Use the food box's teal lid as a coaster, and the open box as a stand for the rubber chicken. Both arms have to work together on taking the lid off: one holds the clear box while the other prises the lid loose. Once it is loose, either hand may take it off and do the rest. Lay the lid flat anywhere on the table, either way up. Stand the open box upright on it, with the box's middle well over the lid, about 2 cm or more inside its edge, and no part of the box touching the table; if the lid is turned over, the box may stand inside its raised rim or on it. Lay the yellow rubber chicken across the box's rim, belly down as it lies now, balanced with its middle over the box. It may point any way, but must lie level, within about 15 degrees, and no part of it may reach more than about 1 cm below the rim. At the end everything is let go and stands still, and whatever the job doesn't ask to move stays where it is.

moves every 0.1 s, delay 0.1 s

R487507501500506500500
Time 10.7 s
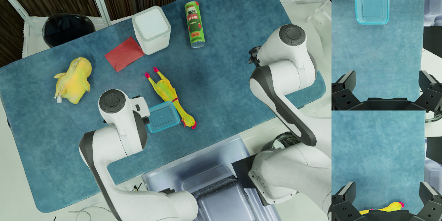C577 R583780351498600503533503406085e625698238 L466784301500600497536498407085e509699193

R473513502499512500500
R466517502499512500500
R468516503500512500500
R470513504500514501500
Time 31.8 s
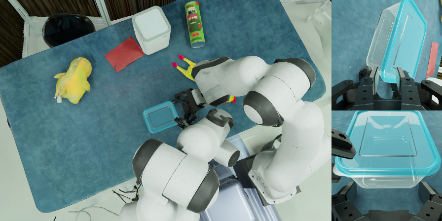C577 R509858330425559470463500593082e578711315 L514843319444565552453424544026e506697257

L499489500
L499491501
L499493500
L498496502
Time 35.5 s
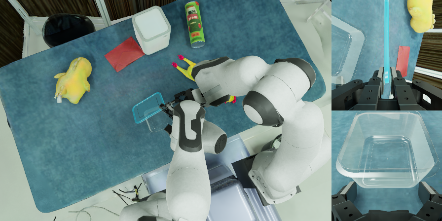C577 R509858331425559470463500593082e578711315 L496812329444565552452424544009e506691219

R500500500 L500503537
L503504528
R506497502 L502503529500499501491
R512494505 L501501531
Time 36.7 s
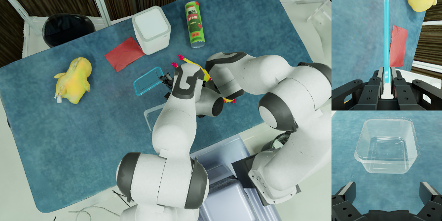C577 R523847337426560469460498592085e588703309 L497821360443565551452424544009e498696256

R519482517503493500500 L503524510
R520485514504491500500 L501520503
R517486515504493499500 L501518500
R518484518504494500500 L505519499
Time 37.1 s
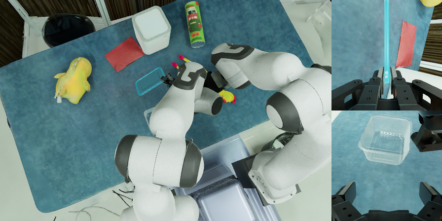C577 R532839347431563466450492586085e594700306 L498834362443565550452424544009e496701268

R519485514504491499500 L508517500
R518486515503493500500 L509515498
R519484518503493500500 L510521496
R518485518505491499500 L509524495
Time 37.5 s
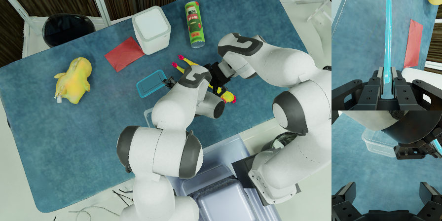C577 R538835352434566463442487580085e597699305 L500839362442564551453423543010e496704273

R514486517504493499500 L507522496
R509491511504493500500 L507524496500499499489
R505499504505490499500 L507525496500499499488
R502499505506489499500 L505526496499500499487
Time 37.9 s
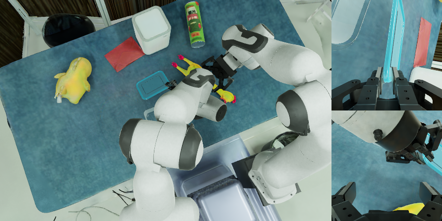C577 R543830358440569460433482572085e599698304 L504847360442563552453423543013e497708278

R500498505506489499500 L502522498499500499486
R502500502506489499500 L500511500500499498485
R502501502507489499500 L500506500500499499484
R501500503507489499500 L501503499500500499510
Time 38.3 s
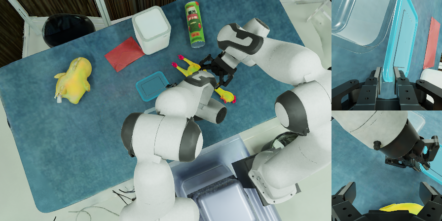C577 R543830360448575458421476556085e598698304 L504853360442564551453423543016e497713283

R502500502506489499500 L501502499499500499510
R502499503507489499500 L507501493499500499510
R501499503507489499500 L513498489
R501499502507489499500 L517487486
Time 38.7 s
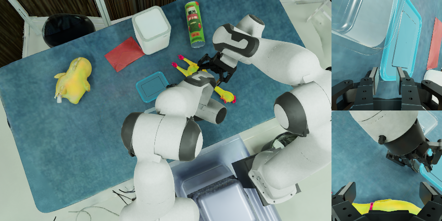C577 R544830362455579458413473542085e597698304 L506854358443565550452424544026e498712283

R501500503506489499500 L516479486
R502500503506490499500 L508467492
R502500503505490499500 L503462496
R500500501504493499500 L502470498
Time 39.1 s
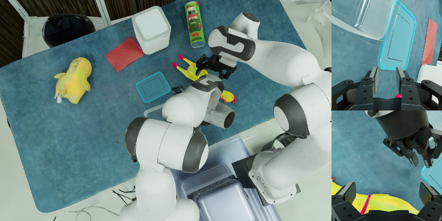C577 R544829363463584460407471523085e597698303 L511843354443564551452423543026e500706275

R500500502504493499500 L494473493498497499514
R501500502506491499500 L486475487495494498514
R501500501504493499500 L488477490496495498511
R501499501504493499500 L486485485495493497500
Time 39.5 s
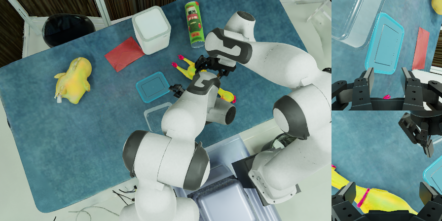C577 R544829364468587462405471513085e596698302 L508835351441567545448426543039e500700266

R502500502505491499500 L482498475492489496500
R501500502504494499500 L483498480492491496500
R500500501504494499500 L482493484494492495500
R502501502505491499500 L481498478493490494500
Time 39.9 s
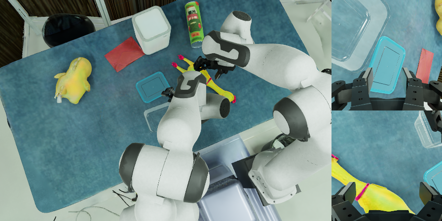C577 R544829365473589464404471501085e596698302 L501833344441574531439433542040e499697258

R501500501504493499500 L483500479493492495500
R500499500504493499500 L484497484494491494500
R502500502506491499500 L484498480493488492500
R502500502507489499500 L484499480491487489500
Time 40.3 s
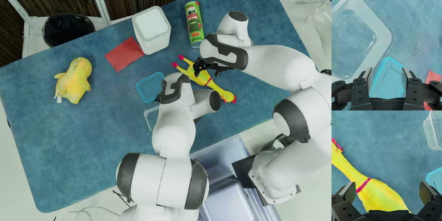C577 R544829367478592468405473488085e596697301 L494833335444582515427443538040e498695254

R501500502506489499500 L489498488493487488500
R502500503506489498500 L496498492494487488500
R501500503506489498500 L496499492495487488500
R501500502507489498500 L493499492497487487500
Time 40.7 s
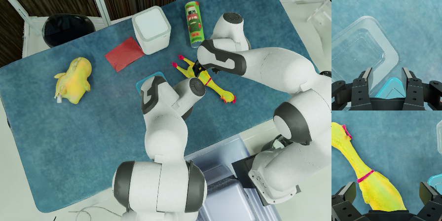C577 R544829368484595474407476470085e596697299 L489834330458591496412460526040e496694250

R502501502507489498500 L493499492498488486500
R502501502506489498500 L495499490499488485500
R501500503506489498500 L495499491500487486500
R501500504506489498500 L494499492502487486500
